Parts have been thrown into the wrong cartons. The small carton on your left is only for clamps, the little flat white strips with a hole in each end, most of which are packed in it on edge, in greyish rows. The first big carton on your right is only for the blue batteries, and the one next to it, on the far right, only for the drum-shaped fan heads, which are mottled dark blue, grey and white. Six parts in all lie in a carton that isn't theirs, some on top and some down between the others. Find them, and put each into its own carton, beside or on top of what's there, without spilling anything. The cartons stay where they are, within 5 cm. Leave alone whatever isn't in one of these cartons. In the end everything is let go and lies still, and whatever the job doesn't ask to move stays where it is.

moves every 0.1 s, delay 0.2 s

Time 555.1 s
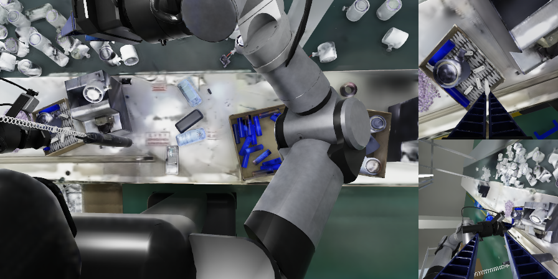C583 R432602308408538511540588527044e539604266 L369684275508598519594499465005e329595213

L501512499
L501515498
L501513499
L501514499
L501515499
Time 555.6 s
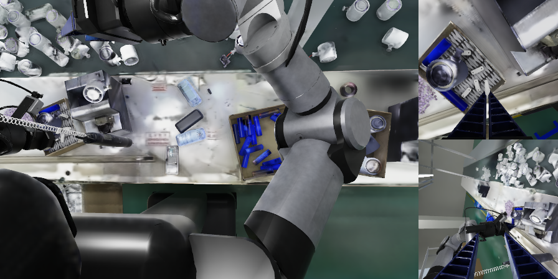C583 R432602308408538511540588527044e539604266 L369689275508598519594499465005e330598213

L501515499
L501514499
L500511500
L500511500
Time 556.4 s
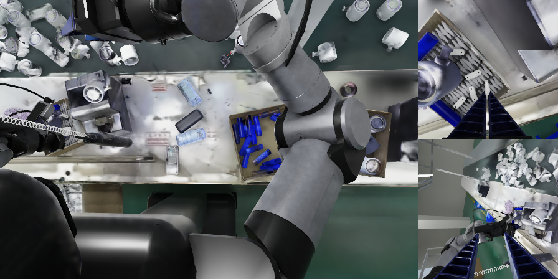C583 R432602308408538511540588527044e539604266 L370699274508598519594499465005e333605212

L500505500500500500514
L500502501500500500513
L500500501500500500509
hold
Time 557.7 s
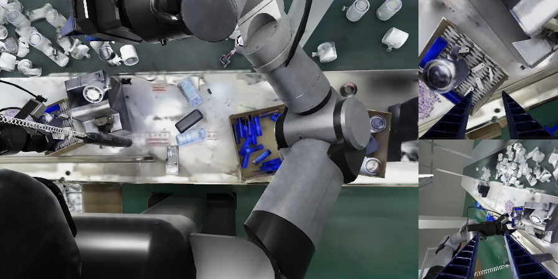C583 R432602308408538511540588527044e539604266 L366688273508599514586500449061e329593215

L481481501497518504506
L481481501497518504500
L481480500497519504500
L481481500497518504500
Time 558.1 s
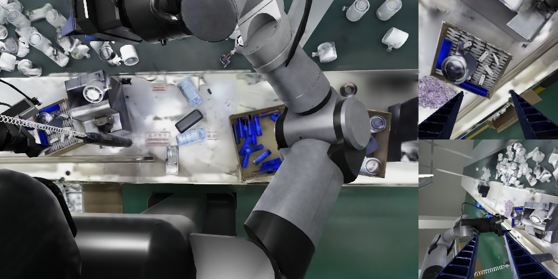C583 R432602308408538511540588527044e539604266 L359680272506600507569500427078e327582218

L481481499497518504500
L480481498497518504500
L480482499497519504500
L488490499498510502500
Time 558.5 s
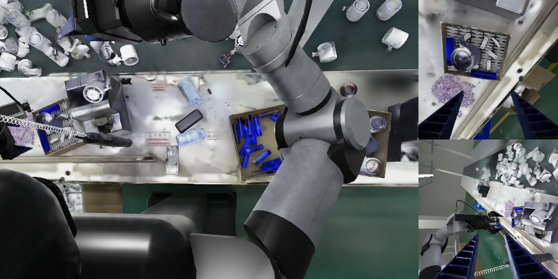C583 R432602308408538511540588527044e539604266 L352672271502600501546500411078e327572220

L496497500
hold
hold
hold
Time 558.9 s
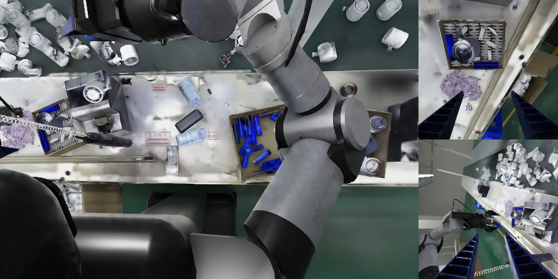C583 R432602308408538511540588527044e539604266 L349670271500600499538499407078e327567221

L499505501
L499512501
L500515500
L500514500
L500511500
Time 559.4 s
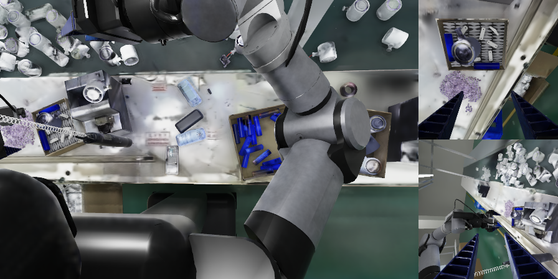C583 R432602308408538511540588527044e539604266 L348673271500600499538499407078e327571220

L500512500
L500514501
L500515500
L500514500
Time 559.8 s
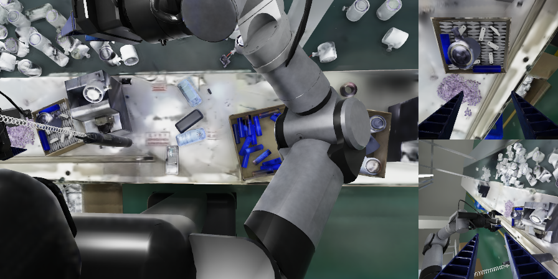C583 R432602308408538511540588527044e539604266 L348679271500600499538499407078e327578220

L500515500
L500515500
L500514500
L500514500
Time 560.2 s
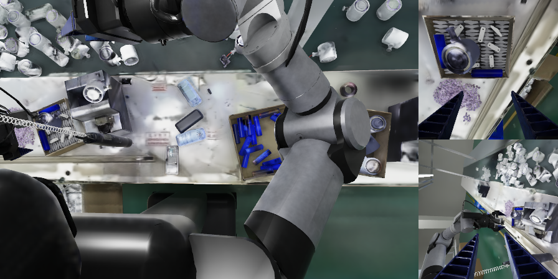C583 R432602308408538511540588527044e539604266 L348685271500600499538499407078e327584220

L500515500
L500515500
L500515501
L500515501
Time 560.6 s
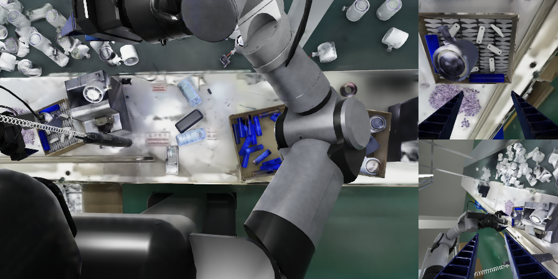C583 R432602308408538511540588527044e539604266 L348690271500600499538499407078e328589220

L500512501
L500512501501501501500
L500513501
L501514499
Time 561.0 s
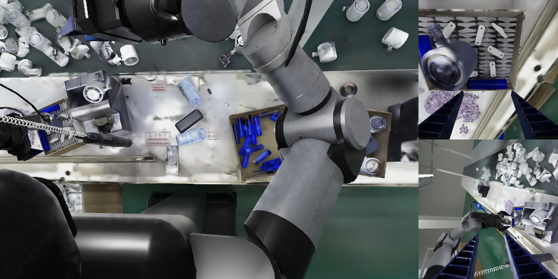C583 R432602308408538511540588527044e539604266 L348696272500600500537500407078e329594220

L500512500
L500510501
L500506501500500500460
L500502501500500500460
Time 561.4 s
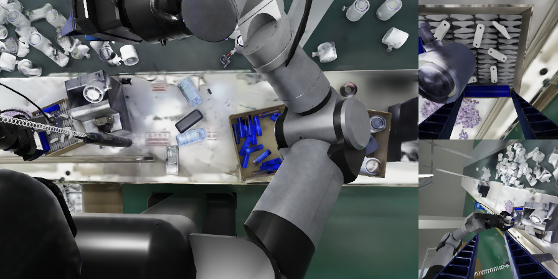C583 R432602308408538511540588527044e539604266 L348701271499600499537500407078e330597220

L501500501500500500460
L501500500500500500460
L501500500500500500460
L500488500
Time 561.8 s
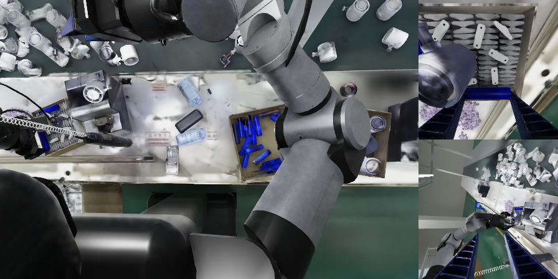C583 R432602308408538511540588527044e539604266 L348701272500600500538500407070e330597220

L500476500
L501461502
L504452501
L518455508504503493490
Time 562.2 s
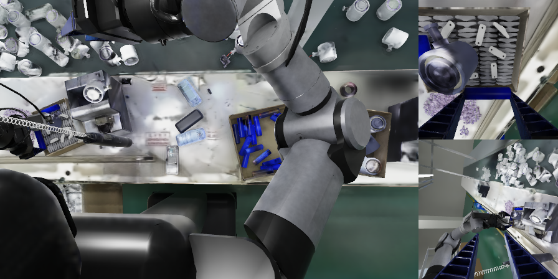C583 R432602308408538511540588527044e539604266 L348692271500600499538499408070e329590220

L532463513507505487490
L538468515508505485490
L539468516508505485490
L522481509505503492490
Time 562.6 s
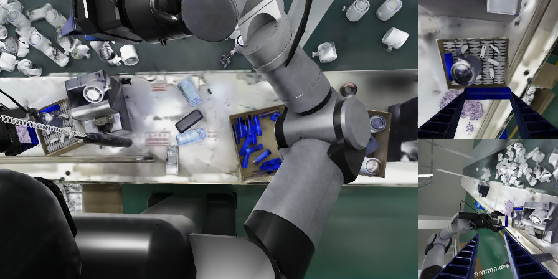C583 R432602308408538511540588527044e539604266 L359676276515599507534501406070e327578219

L505495503
hold
hold
hold
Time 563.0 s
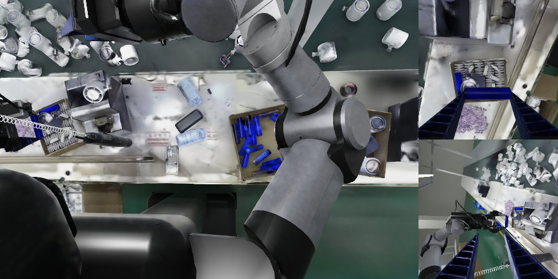C583 R432602308408538511540588527044e539604266 L364671279522597510531503405070e327573218

hold
L504497503501500499490e500502500
L514491513503499496490e500507501
L527481527506498492490e500515504
L540470539508498489490e501522508
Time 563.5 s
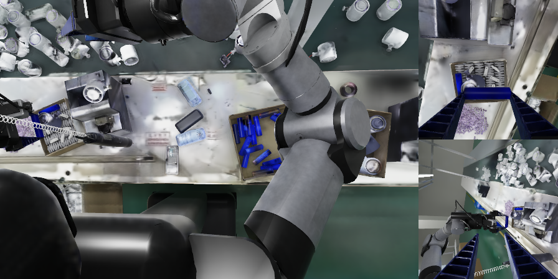C583 R432602308408538511540588527044e539604266 L366671280523597511532504405070e327575218

L551459546510499486490e503528514
L561448548512501483490e506531520
L567438546512502482490e510532526
L571430539512504481490e514530533
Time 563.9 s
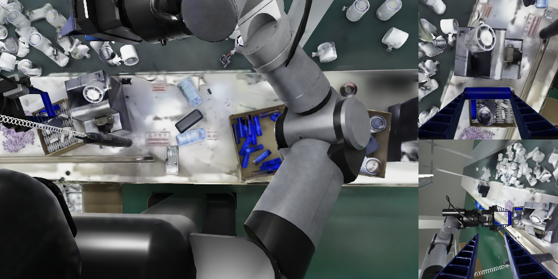C583 R432602308408538511540588527044e539604266 L386655297542587524535509407070e329585224

L573424530511507481490e518526538
L570423518510509483490e521521541
L564425509509510485490e523516541
L556433500508511487490e523510538
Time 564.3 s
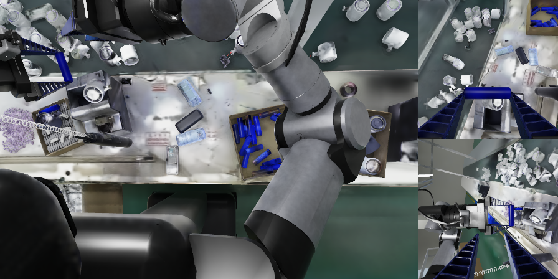C583 R432602308408538511540588527044e539604266 L415626309565569531530514406070e335596237

L546443495507510490490e521505532
L533458494505508493490e517502524
L519474495503505496490e511501514
L507489498e504501505
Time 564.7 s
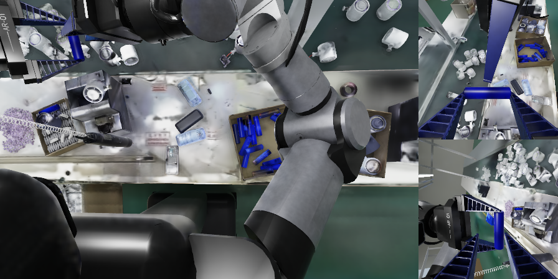C583 R432602308408538511540588527044e539604266 L434604308578556527519519404070e342599250

L501497500
hold
hold
hold
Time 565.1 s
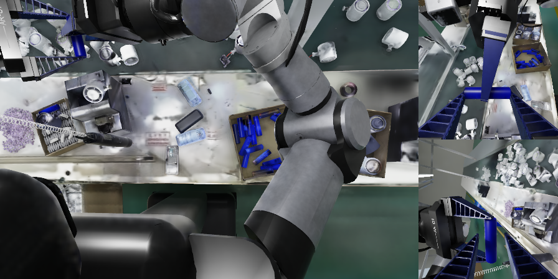C583 R432602308408538511540588527044e539604266 L436601307579555526518519404070e344599253

R500500500500500500460
R500500500500500500460
R500501500500500500470
R501502500500501500482
R501501500500500500482
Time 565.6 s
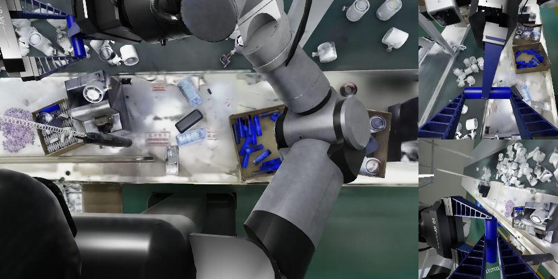C583 R432601308408538511539588527018e539604266 L436601307579555526518519404070e344599253

R501501500500500500482
hold
hold
hold
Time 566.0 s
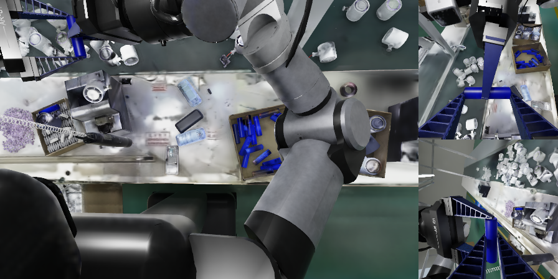C583 R432602308408538511539588527018e539604266 L436601307579555526518519404070e344600253

hold
L500499500500500500515
L500499500500500500515
L500499500500500500513
hold
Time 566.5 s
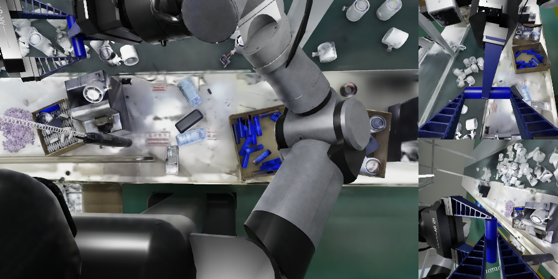C583 R433602308408538511539588527018e540604266 L436601307579555526518519404077e344600253

hold
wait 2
L493494497498498499500
L487487495495497499500
L487491497491493498500
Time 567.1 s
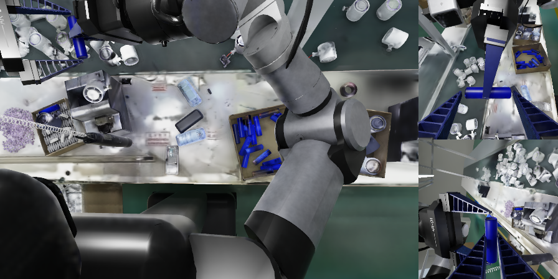C583 R433602308408538511539588526018e540604266 L435600307580555526519518403084e344599252

L492499501487490497500
L493505501485490498500
L493506502485490498500
L494505502486490497500
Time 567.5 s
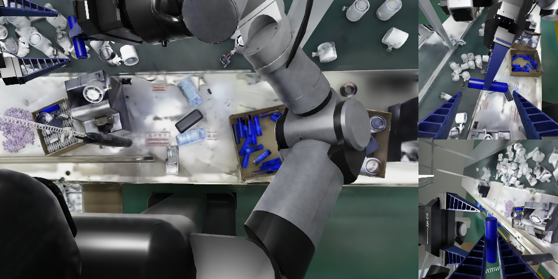C583 R433602308408538511539588526018e540604266 L431598306579556526530503405084e342596251

L494506501485490497500
L493507501485490498460
L493506502485490498460
L494505502485490497460
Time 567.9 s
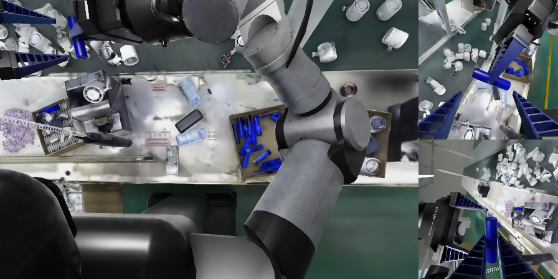C583 R433602308408538511539588526018e540604266 L428601307577559525545479413071e341595251

L494506502485489497475
L493506501485490498487
L493507500485490498500
L496504501491494498500
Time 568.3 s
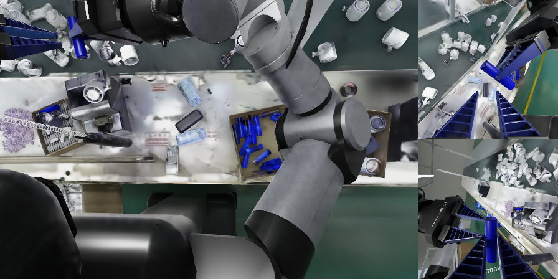C583 R433602308408538511539588526018e540604266 L426603307576561523555459428027e340593250

L497504501493495498500
L496505501490493498500
L495505501490493499500
L496504501491494499500
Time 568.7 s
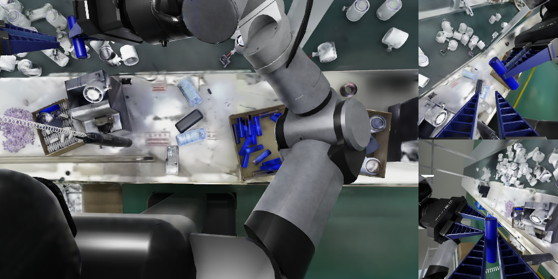C583 R433602308408538511539588526018e540604266 L424604307575562522561447440027e340592250

L497503500492495498500
L496503500492495498500
L496504500493495499500
L497504501494496499500
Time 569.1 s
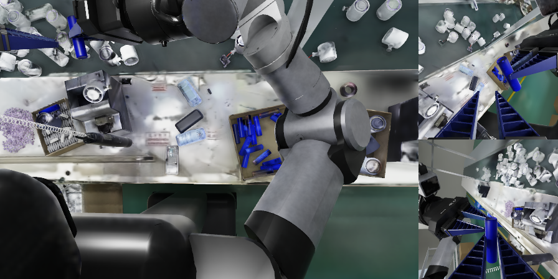C583 R433602308408538511539588526018e540604266 L423605308575563520564439452027e339592250

L497504500494496499500
L497503500493496499500
L497503500493496499500
L497503501494496499500
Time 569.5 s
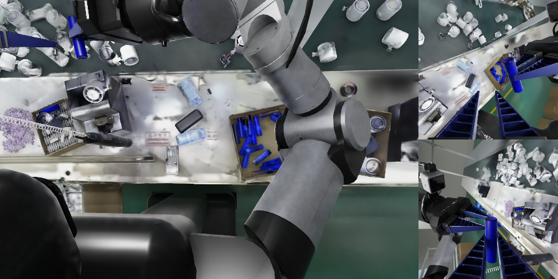C583 R433602308408538511539588526018e540604266 L422606308575563519565435462027e339592249

L497503501494496499500
L497503500494496499500
L497503500494495499500
L497504500494495499500
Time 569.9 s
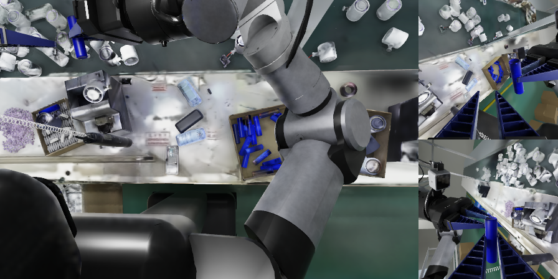C583 R433602308408538511539588526018e540604266 L421607308575564518566431471027e339591249

L497504500494496499500
L498502500496498500500
hold
hold
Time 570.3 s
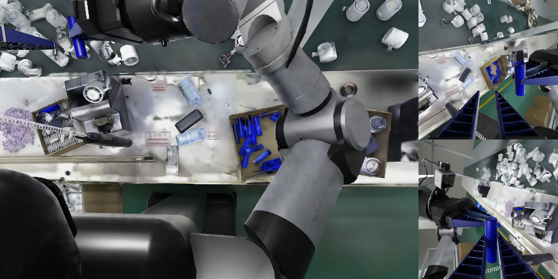C583 R433602308408538511539588526018e540604266 L420608308575564517567428480027e339591249

hold
hold
R503506503501501498490e502501498
R515523510504503495490e508504492
R532549517507506489490e518508482
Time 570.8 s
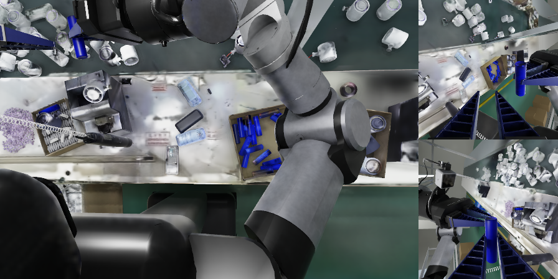C583 R433602308408538511540588527018e540605265 L420608308574564517567428480027e339591249

R549572520508509482490e525510473
R565588515510508477490e530510465
R581598506511506472490e533508458
R594603494510503468490e534504452
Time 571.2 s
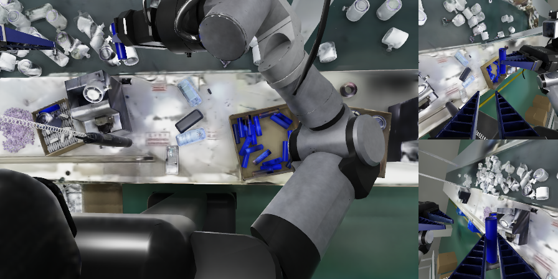C583 R451628317421555527562571533018e549607255 L420608308574565517567428480027e339591249

R601599479508499465490e532498450
R606592464505495463490e530492449
R603579452503490463490e526487451
R597565444500487465490e522482455
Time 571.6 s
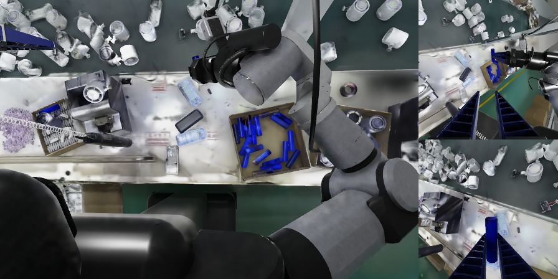C583 R493668311456582537587528541018e562606237 L420608308574565517567428480027e339591249

R586550441498485469490e518479460
R573536443497484474490e514478466
R557524450496485479490e510480474
R540515462496488484490e506485483
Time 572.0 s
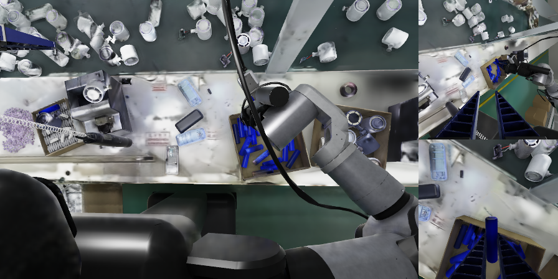C583 R530689290490594533579488560018e570600221 L420608308574565517567428480027e339591249

R522508477497493491490e503491491
R509504489498497496490e501496497
R503502496
R501501499
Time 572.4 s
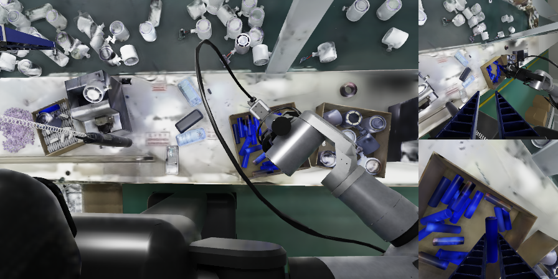C583 R541693280500596529570479569018e572595216 L420608308574565517567428480027e339591249

hold
hold
R501500499
R501500499
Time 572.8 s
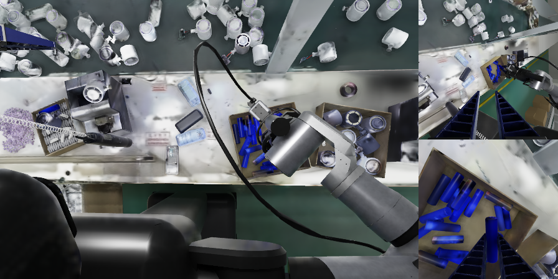C583 R541693280501596528569479569018e571597215 L420608308574565517567428480027e339591249

hold
R501513499
R501526498
R501535497
R501535499
R501529499
R500521500
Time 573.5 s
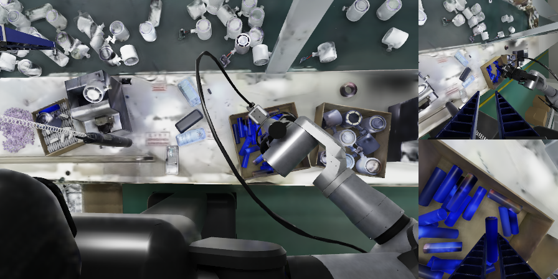C583 R541705280501596528569479569018e569603215 L420608308574565517567428480027e339591249

R500514501
R500511501
R500506501500501501514
R500502501500501501508
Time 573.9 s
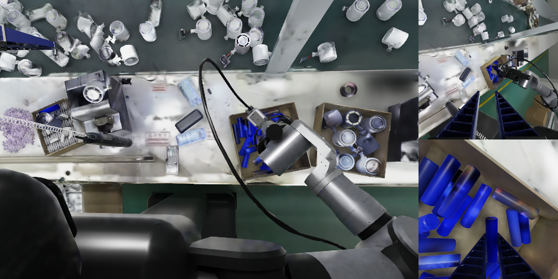C583 R541712279501596528569479569018e567608215 L420608308574565517567428480027e339591249

R500500501500500500506
hold
hold
hold
